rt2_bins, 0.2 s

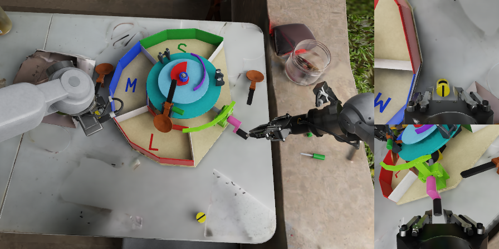R 438 -198 48, 5 75 -66, 71 -49 -51, 22. L 489 266 23, 23 13 -96, -52 86 0, 39. Camera 122 -27 896, 37 1 -93, 4 -100 0

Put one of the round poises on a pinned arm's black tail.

0 128 128 128 128 128 128 196 128 128 128 128 128 128 155
